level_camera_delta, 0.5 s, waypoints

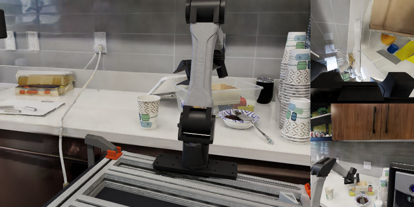R 87 208 1094, -46 47 75, 23 88 -41, 46. Camera 374, 0 27 96, 100 0 0

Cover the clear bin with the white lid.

R492505523499502505501
